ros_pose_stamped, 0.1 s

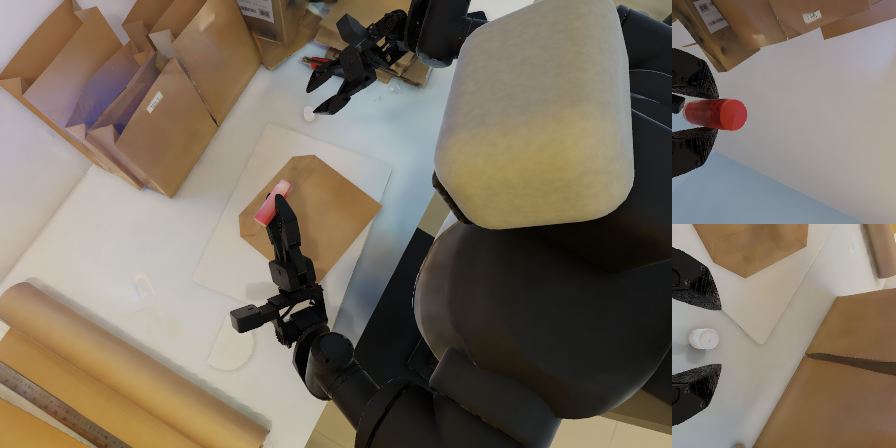R 488 -248 71, 51 60 -62, 76 -65 0, 55. L 363 44 245, 61 -60 51, -65 0 76, 27. Camera 137 197 949, 15 -24 -96, -84 -54 0
right_pose: {position: {x: 0.4877, y: -0.2481, z: 0.0706}, orientation: {x: -0.817, y: -0.377, z: -0.396, w: 0.184}}
right_gripper: {position: 0.0553}
left_pose: {position: {x: 0.3629, y: 0.0438, z: 0.2446}, orientation: {x: 0.487, y: 0.077, z: 0.515, w: 0.701}}
left_gripper: {position: 0.0266}

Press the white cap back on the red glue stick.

right_pose: {position: {x: 0.4877, y: -0.2481, z: 0.0706}, orientation: {x: -0.817, y: -0.377, z: -0.397, w: 0.184}}
left_pose: {position: {x: 0.3619, y: 0.0409, z: 0.2438}, orientation: {x: 0.489, y: 0.073, z: 0.512, w: 0.702}}
left_gripper: {position: 0.0000}
